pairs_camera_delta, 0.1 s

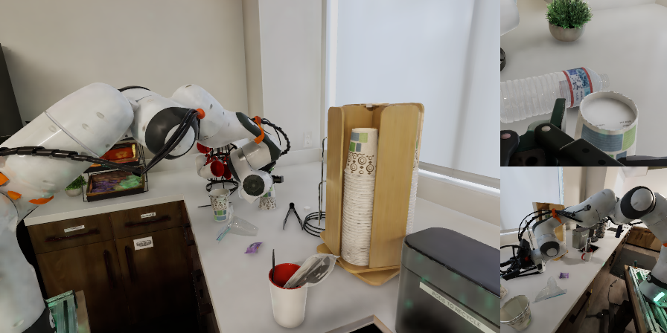R 71 53 1155, 17 -2 99, 99 -3 -17, 89. Camera 501, -5 -97 -25

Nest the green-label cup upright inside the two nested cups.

position x=-4 y=+6 z=+5 rotation rx=-1.9 ry=+0.4 rz=+1.5
